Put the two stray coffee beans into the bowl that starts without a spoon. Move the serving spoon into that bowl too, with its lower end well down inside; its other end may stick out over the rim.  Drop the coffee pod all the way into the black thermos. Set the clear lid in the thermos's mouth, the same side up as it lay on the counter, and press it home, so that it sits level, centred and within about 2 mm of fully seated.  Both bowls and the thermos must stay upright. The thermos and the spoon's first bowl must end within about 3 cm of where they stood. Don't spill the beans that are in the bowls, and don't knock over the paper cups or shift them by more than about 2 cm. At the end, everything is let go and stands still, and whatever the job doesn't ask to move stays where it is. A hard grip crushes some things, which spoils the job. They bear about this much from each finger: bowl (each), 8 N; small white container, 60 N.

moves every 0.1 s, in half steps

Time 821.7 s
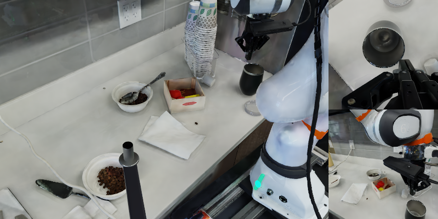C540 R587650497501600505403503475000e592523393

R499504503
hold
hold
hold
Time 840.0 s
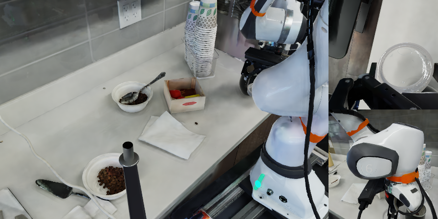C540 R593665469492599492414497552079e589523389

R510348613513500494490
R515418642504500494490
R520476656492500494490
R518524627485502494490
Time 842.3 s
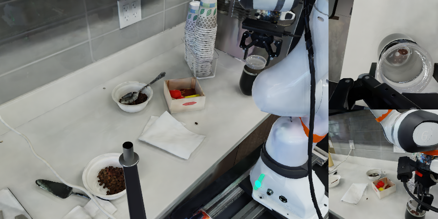C540 R595657496495599490414500551079e590525404

R499536498
R498536501
R498532501504496501490
R498530501504496501490
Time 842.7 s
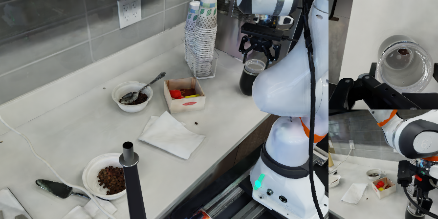C540 R595661496495599489414501551079e590526407

R498530501506496500490
R500528500506496500490
R499528498506496500490
R499522498504496501490
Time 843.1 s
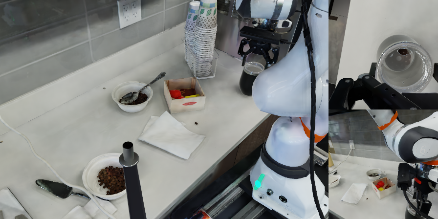C540 R595664496495599489414501551079e591527409

R501516497504496501490
R501512497504496501490
R500510500505496503490
R501508497505496503490
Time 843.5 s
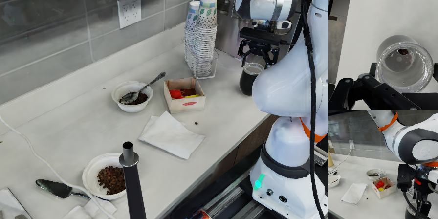C540 R595665497495599489414501551079e591527410

R501508497505496503490
R501508496
R501508496
R498508494
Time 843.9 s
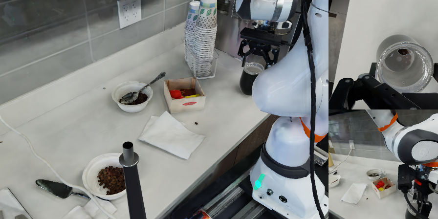C540 R595665497495599491413500549079e591527409

R498508494
R498508494
R498508494
R498508494
R498508494501502502514
R498508494501502502505
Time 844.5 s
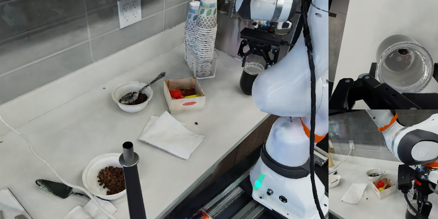C540 R595665497495599491413500549081e591527409

R498508494501502502505
R498506494
hold
R499494504
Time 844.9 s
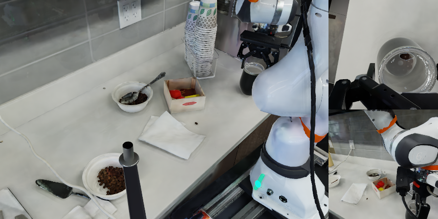C540 R595667496494599491413500550084e591527410

R499492504
R499492504
R499492504
R499492504
R501468504
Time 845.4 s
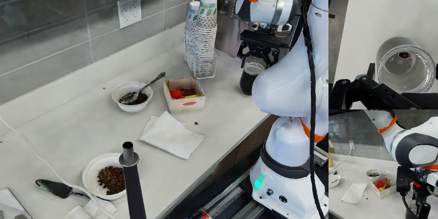C540 R595666496494599491413499550084e591527409

R501446502
R499434498
R501430496
R501450491
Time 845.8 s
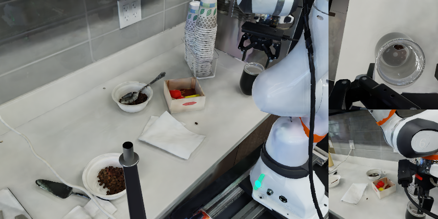C540 R595658498494600493413498550084e590525405

R501472489
R503490489
R503500489
R503502489
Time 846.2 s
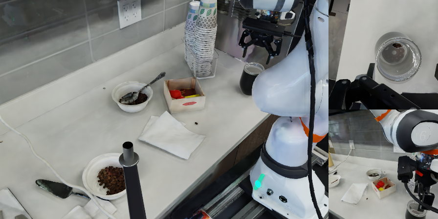C540 R595656498494600493413498550084e590525403

R503502489
R502502493
R503500497
hold
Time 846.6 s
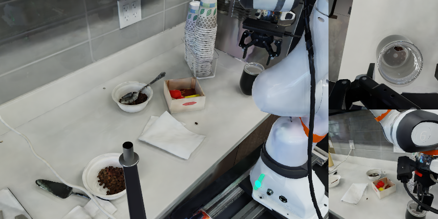C540 R595656496493599491413499550084e590525403

hold
hold
hold
hold
hold
